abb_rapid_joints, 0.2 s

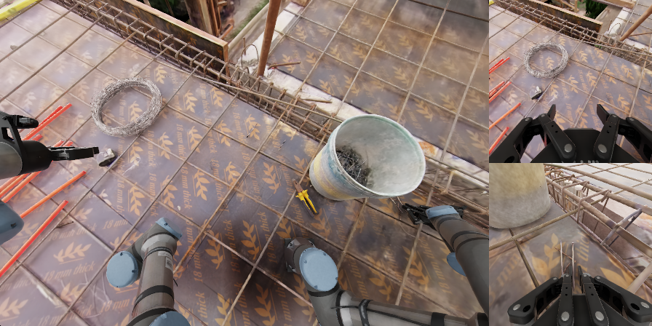R joints -162 -123 -105 -45 129 -96, 211 -884 21, 58 24 -78, 38 -92 0, 16. L joints -46 -53 -111 -85 70 42, 376 397 426, 48 -1 -88, -3 -100 0, 87. Camera 178 -109 886, 30 2 -95, -1 -100 -3
T_ROB_R: MoveAbsJ [-162.1,-123.4,-105.3,-45.0,128.5,-96.2], vmax, fine, tool0;
T_ROB_R: g_MoveTo 15.5;
T_ROB_L: MoveAbsJ [-45.5,-53.2,-111.0,-85.2,69.8,42.5], vmax, fine, tool0;
T_ROB_L: g_MoveTo 86.9;

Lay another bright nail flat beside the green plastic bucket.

T_ROB_R: MoveAbsJ [-162.0,-123.8,-105.5,-44.5,128.6,-96.1], vmax, fine, tool0;
T_ROB_R: g_MoveTo 15.3;
T_ROB_L: g_MoveTo 87.6;
